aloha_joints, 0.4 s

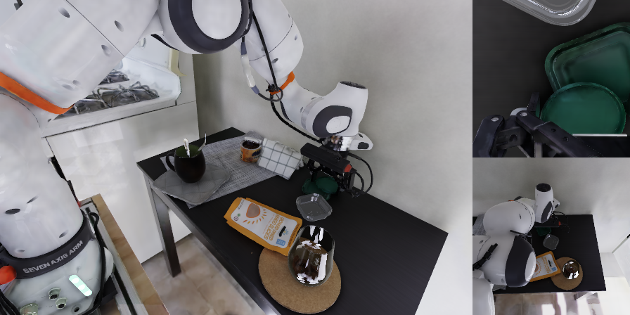R joints -7 52 -8 -85 8 137 -17, 691 -160 7, 0 0 -100, 2 100 0, 89. Camera 71 -422 511, 55 64 -54, 76 -65 1
[-0.116, 0.909, -0.138, -1.485, 0.146, 2.392, -0.302, 1.00]

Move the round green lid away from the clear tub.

[-0.114, 0.898, -0.139, -1.497, 0.146, 2.393, -0.303, 0.72]
